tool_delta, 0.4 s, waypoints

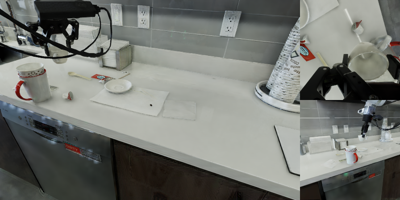R -299 179 573, -18 97 19, -74 0 -67, 64. Camera 381, 2 53 85, 100 -3 0

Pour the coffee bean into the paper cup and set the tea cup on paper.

R470570497493500476460
